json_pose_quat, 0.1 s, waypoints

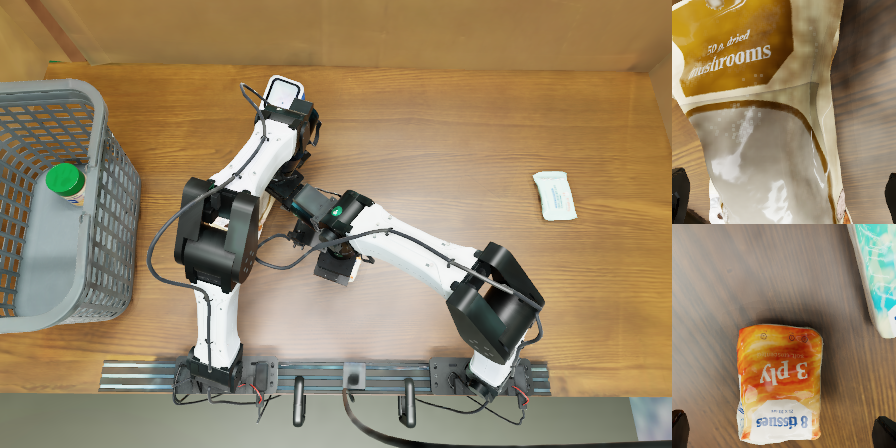R 229 30 76, 2 2 -100, 94 -35 1, 83. L 383 190 73, -1 35 -94, -54 -79 -29, 96. Camera 11 48 914, 33 -1 -94, 1 -100 1
{"right": {"position": [0.229, 0.030, 0.076], "rotation": [0.002, -0.820, -0.572, -0.015], "gripper": 0.083}, "left": {"position": [0.383, 0.190, 0.073], "rotation": [0.168, -0.945, 0.275, 0.054], "gripper": 0.096}}

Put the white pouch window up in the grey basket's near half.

{"right": {"position": [0.223, 0.017, 0.026], "rotation": [-0.007, -0.830, -0.558, 0.010], "gripper": 0.082}, "left": {"position": [0.382, 0.208, 0.051], "rotation": [0.135, -0.951, 0.277, 0.036], "gripper": 0.097}}
